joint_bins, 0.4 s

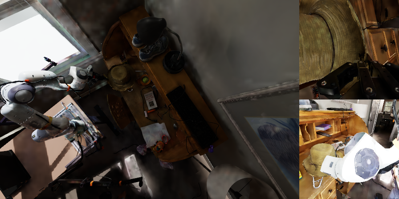R joints -105 -34 131 -131 -56 162 30, 543 175 94, 54 -42 -73, -62 38 -68, 5. Camera 595 -426 1302, 10 12 -99, 74 -67 0

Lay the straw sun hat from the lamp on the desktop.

119 114 135 137 134 135 135 1
